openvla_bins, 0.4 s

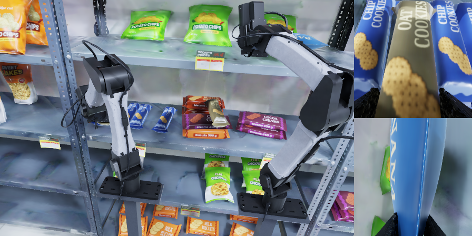R 317 -270 849, 60 -23 77, -1 96 29, 23. L -316 -12 1109, 10 7 99, 99 5 -10, 56. Camera 636, 3 -87 -50

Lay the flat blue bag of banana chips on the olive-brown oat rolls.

128 128 129 128 128 128 0 128 122 123 128 127 127 42
